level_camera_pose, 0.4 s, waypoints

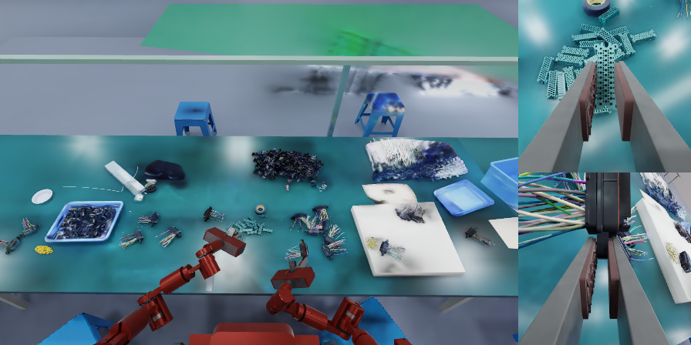R 202 1149 512, 50 43 75, 77 -62 -16, 7. L -97 1122 624, 35 70 62, 87 0 -49, 12. Camera 1259, 0 74 67, 100 0 0
R551787378550543575577438484007 L476781406535570562587500451012

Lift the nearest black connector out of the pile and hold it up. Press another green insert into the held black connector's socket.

R541780380537524590555416500000 L484772401556565551566502425000
